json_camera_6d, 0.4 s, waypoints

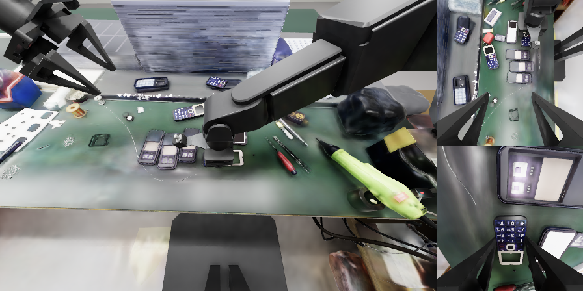R -1 33 405, -1 50 86, -2 -86 50, 53. L -234 -137 276, 48 44 76, 0 87 -50, 75. Base. Camera 382, -1 -50 -87
{"right": {"position": [-0.001, 0.033, 0.405], "rotation": [-1.000, 0.016, -0.019, -0.023, -0.864, 0.503], "gripper": 0.053}, "left": {"position": [-0.234, -0.137, 0.276], "rotation": [0.878, -0.235, -0.418, -0.005, 0.867, -0.498], "gripper": 0.075}, "base": [0.000, 0.000, 0.000]}

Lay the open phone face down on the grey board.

{"right": {"position": [0.000, 0.031, 0.404], "rotation": [-1.000, 0.019, -0.017, -0.025, -0.866, 0.500], "gripper": 0.012}, "left": {"position": [-0.234, -0.137, 0.277], "rotation": [0.877, -0.235, -0.419, -0.006, 0.867, -0.499], "gripper": 0.076}, "base": [-0.001, 0.001, -0.001]}
